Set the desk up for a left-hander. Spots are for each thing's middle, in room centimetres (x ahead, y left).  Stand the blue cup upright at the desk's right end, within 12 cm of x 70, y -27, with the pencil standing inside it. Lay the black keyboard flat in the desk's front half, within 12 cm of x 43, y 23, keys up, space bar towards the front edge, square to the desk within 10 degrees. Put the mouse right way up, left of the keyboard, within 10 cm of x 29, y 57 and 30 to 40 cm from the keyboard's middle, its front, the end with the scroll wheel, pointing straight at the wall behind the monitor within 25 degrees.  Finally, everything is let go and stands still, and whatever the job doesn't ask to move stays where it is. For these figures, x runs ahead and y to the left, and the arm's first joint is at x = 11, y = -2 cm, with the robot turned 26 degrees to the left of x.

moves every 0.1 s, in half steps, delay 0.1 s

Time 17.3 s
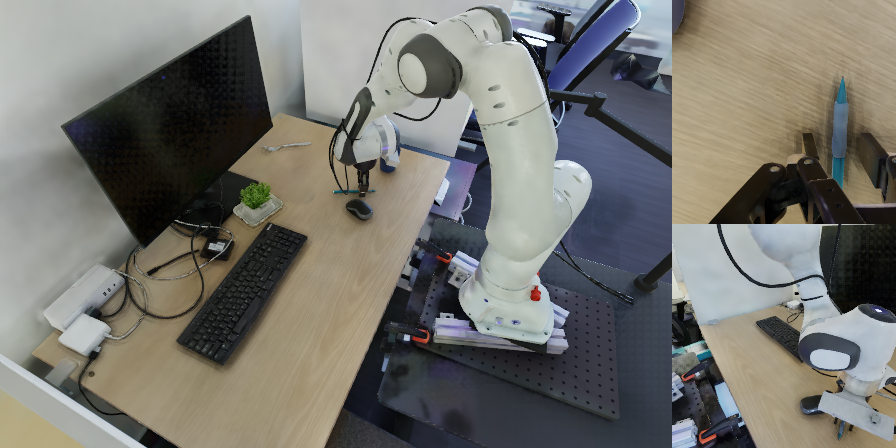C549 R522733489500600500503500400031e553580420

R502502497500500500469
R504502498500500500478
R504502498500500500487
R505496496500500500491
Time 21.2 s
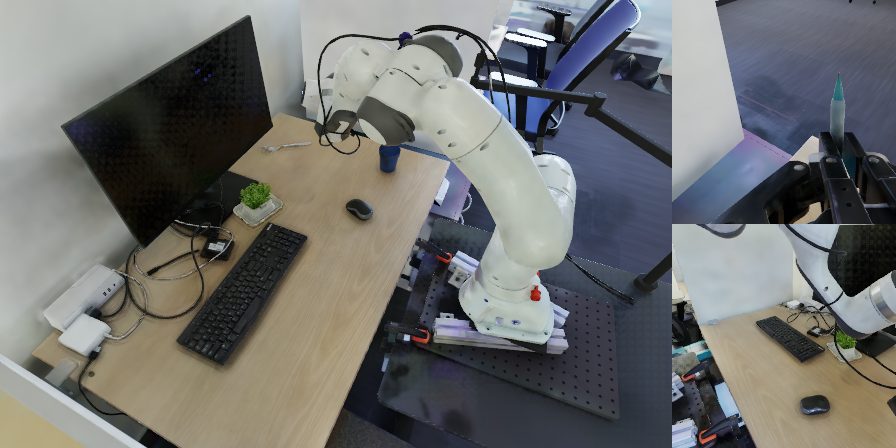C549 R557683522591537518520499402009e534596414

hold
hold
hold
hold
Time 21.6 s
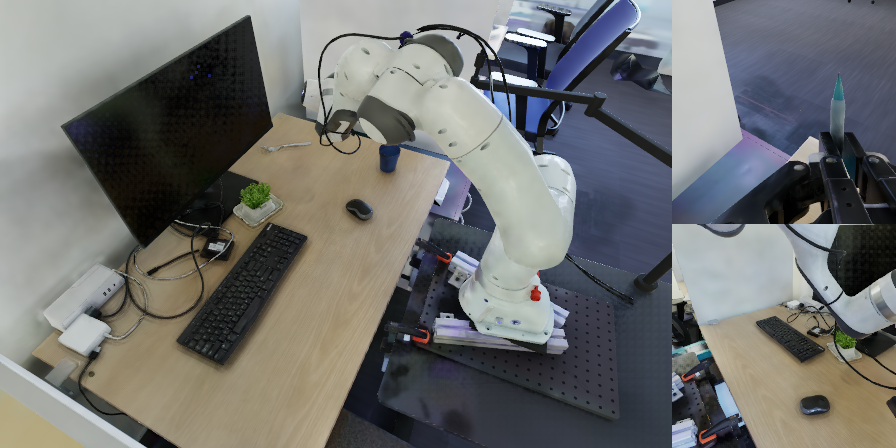C549 R557683522591537518519499402009e534596414

hold
R497520501
R495536501
R490566501
R485588505
R488588509
R487590513505502503491
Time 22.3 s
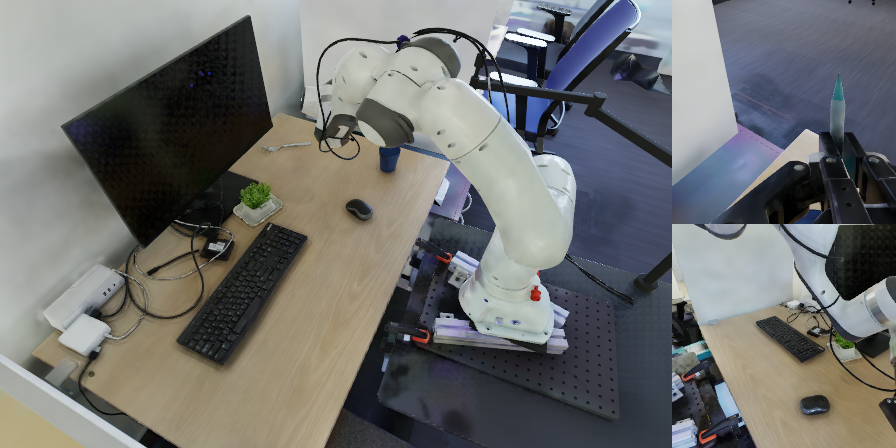C549 R556689519591537518521497402009e533598414

R487582518507502504491
R485576521506502506491
R485568521506502506491
R486560520504502505491
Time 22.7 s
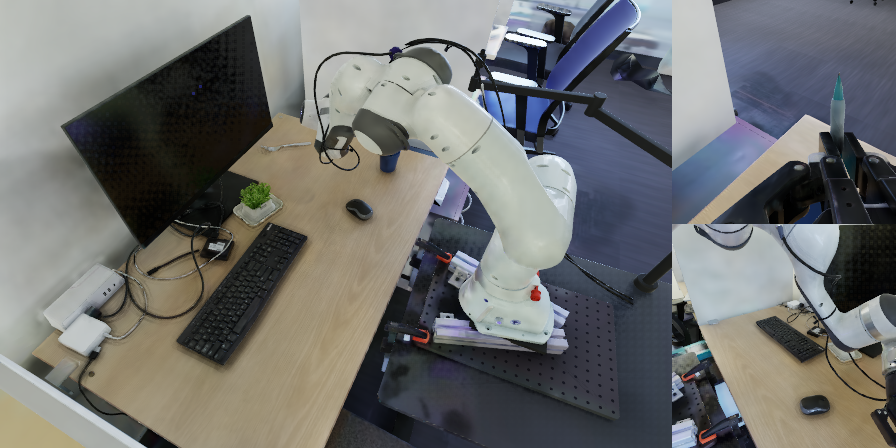C549 R555698519591536519521497402009e531603415

R486554520504502505491
R489550519504504505491
R489548519506504506491
R490548517506504506491
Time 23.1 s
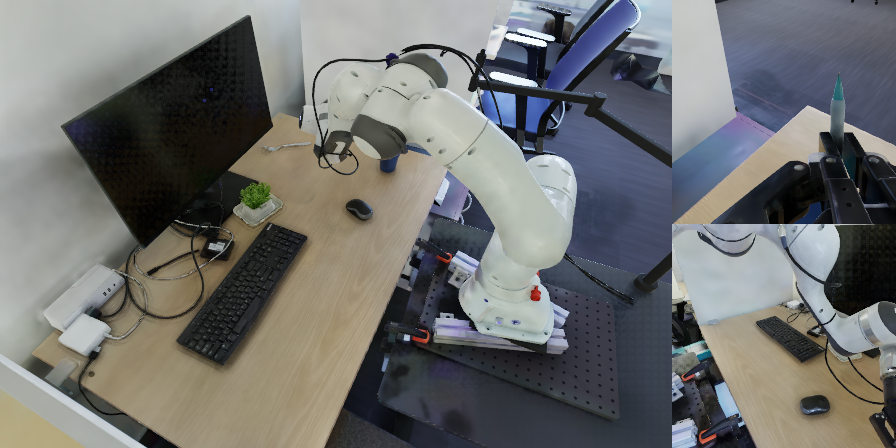C549 R554701519591536519521497402009e531606416

R491548515504504505491
R491546515504502505491
R492540514504502505491
R494536515504504505491
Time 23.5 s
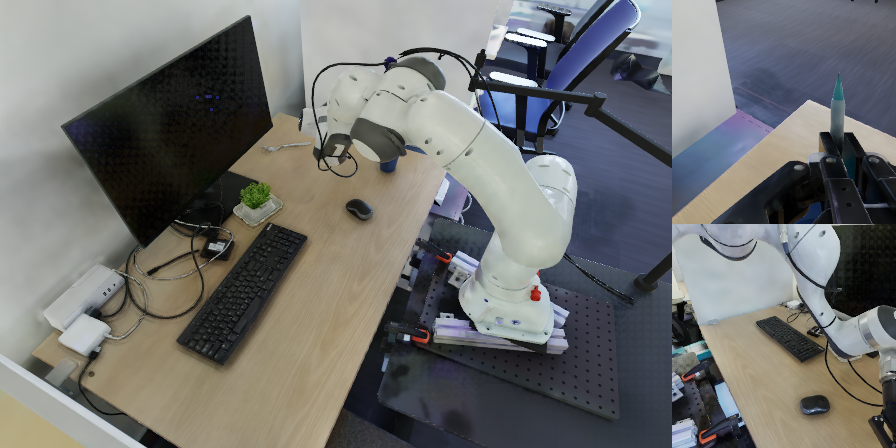C549 R554704519591536519521497402009e530608417

R494532515504504505491
R495530516504504505491
R495528516504504505491
R495528513504504505491
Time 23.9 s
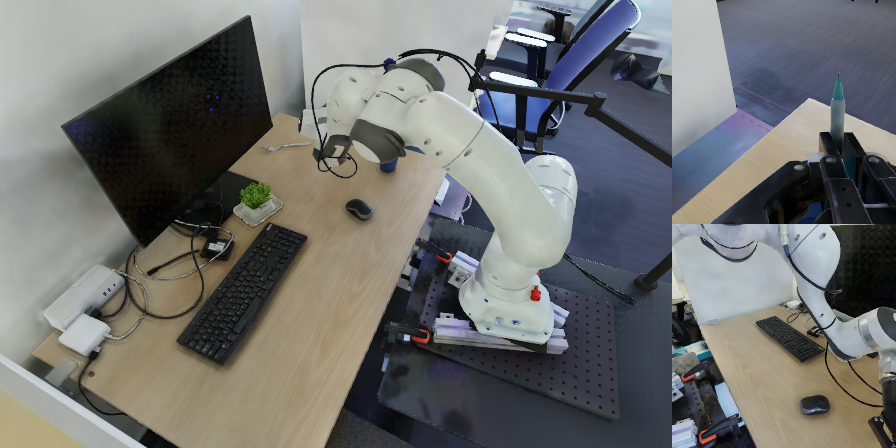C549 R553705520591536519521498402009e530609418

R495526513
R497518510
R499510506
hold
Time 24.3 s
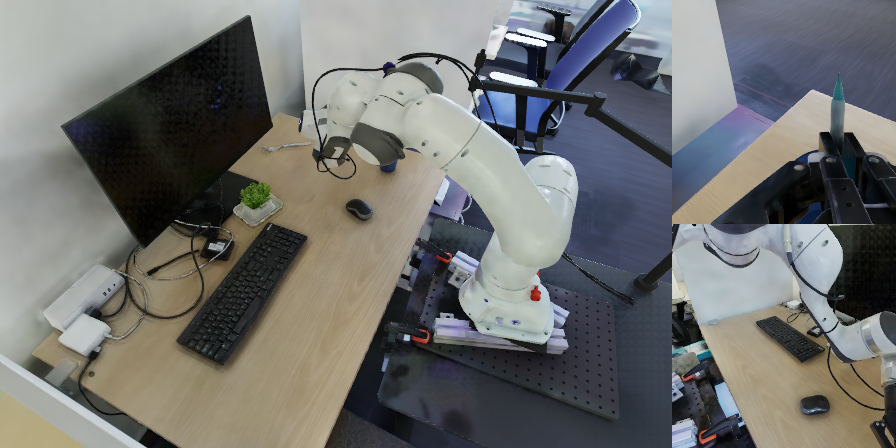C549 R553708521591537518519500402009e530612419

hold
R498494499
R499494497
R502496497
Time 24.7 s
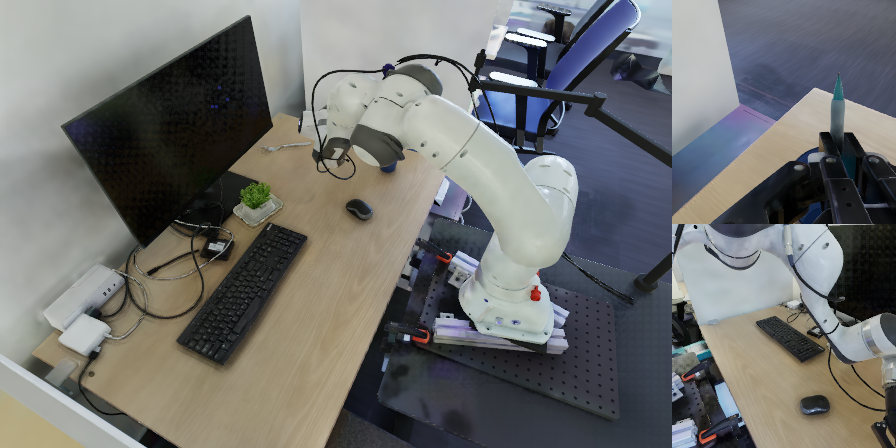C549 R553708522591538518520500402009e530613419

R502496497
R502496497
R502496497
R502496497
R502496497
R502496497
R502496497
R503496495
R503496495
R503496495
R502498497
hold
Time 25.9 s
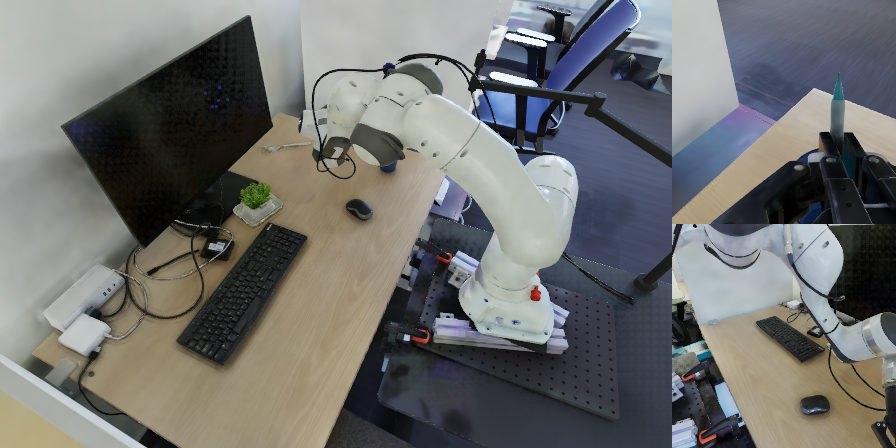C549 R553708522591538518519500402009e530612419

hold
hold
R498500499500498500540
R497500498500498500540
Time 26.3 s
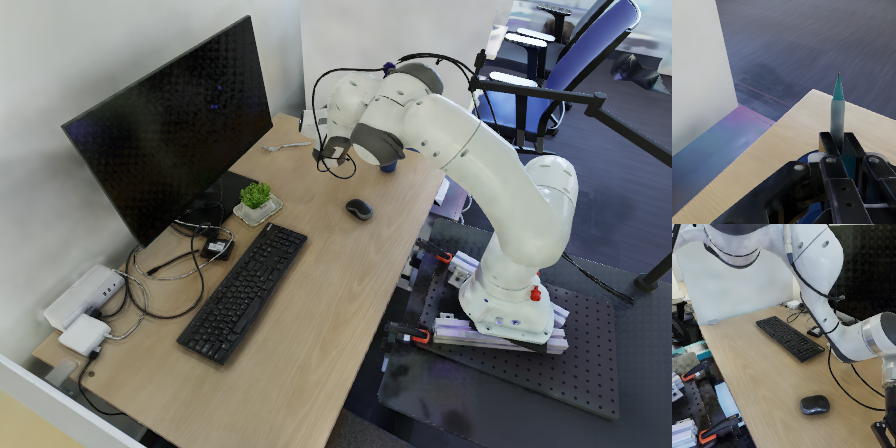C549 R553708521591538518519500402010e530612419

R497500501500498500540
R499500502500498500540
R487480502500498500540
R475460499500500500540
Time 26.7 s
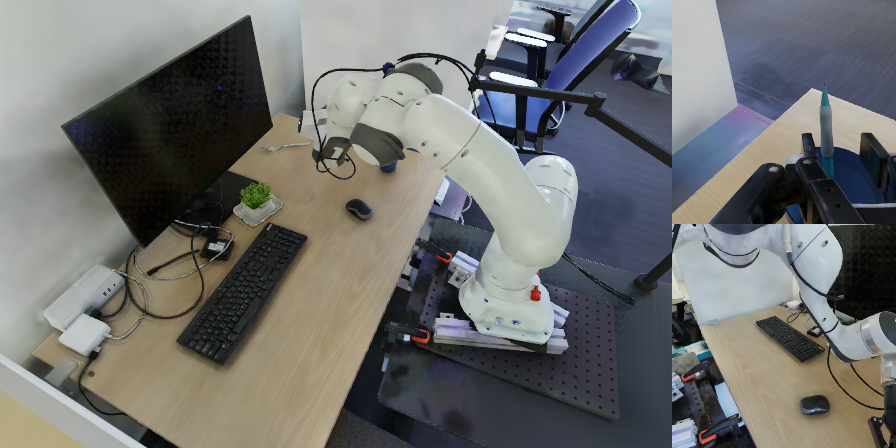C549 R552708521591538518520500402043e530611418

R455422494499508509540
R438388487497516517533
R435372464496532535525
R438372444493546551517
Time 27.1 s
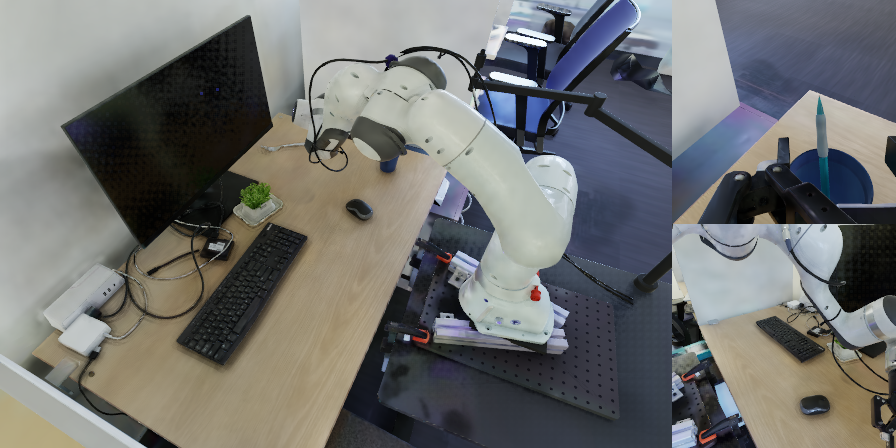C549 R545696519589544513514502401075e532604417

R443412413496554562509
R446454391497558568500
R449492374504560568500
R450514361508562565500
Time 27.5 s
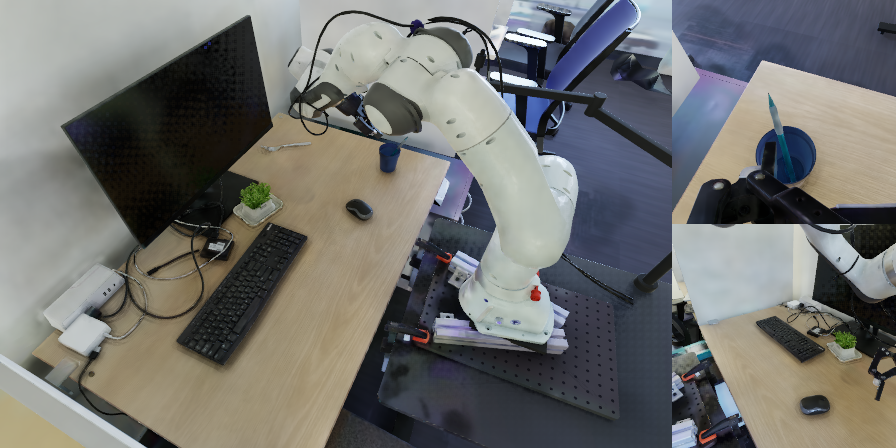C549 R536684506570571491486501401084e540588414

R448524360518560564500
R448526360522562564500
R451530355530562564500
R451536350532562563500
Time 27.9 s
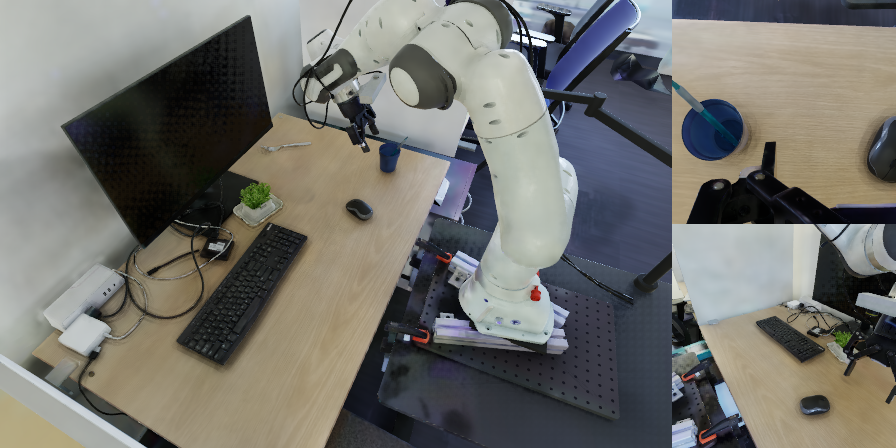C549 R527689489539590482457501410084e551572406

R456566358537562559500
R461594365539560556500
R476610400533550543500
R490618434524538530500
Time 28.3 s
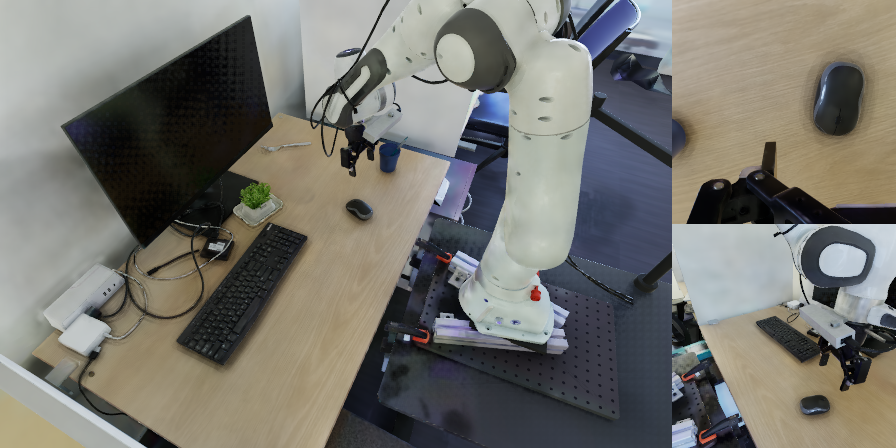C549 R519701469507600494433500425084e561561397

R499596474516524516500
R502574504510514506500
R500546523506508501500
R498526531504504500500
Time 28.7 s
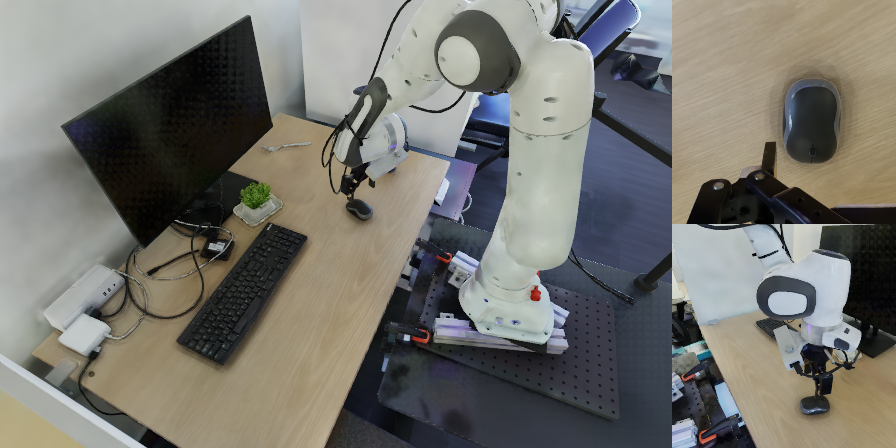C549 R519713462501600498427499432084e560562396

R498514531
R495508532
R494508529
R494508529
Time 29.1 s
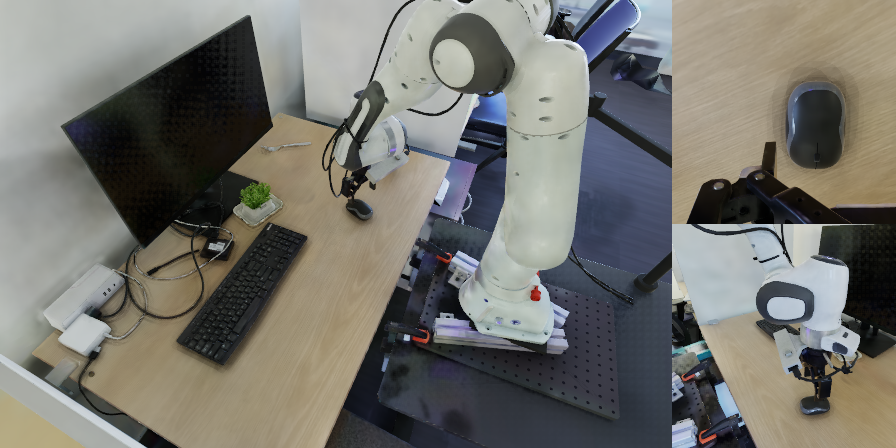C549 R519714462500600499426499433084e559563397

R494508526
R495508520
R497508512
R498506503
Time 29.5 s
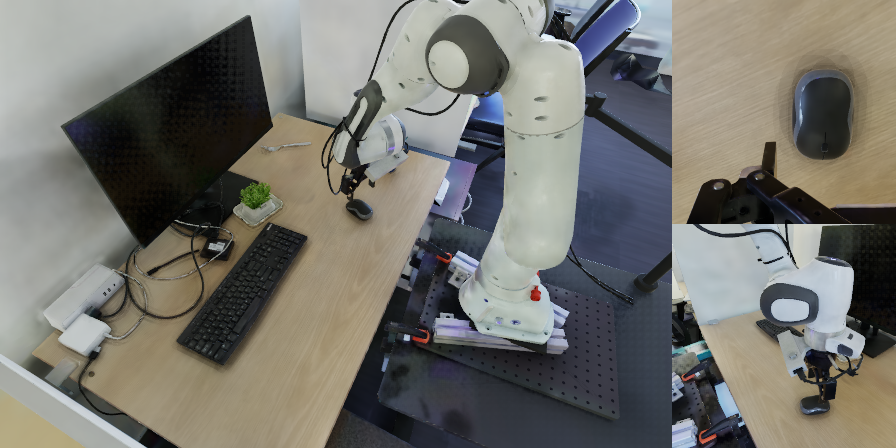C549 R519715466500600500426500433084e557564398

hold
hold
R501496498
R501494498
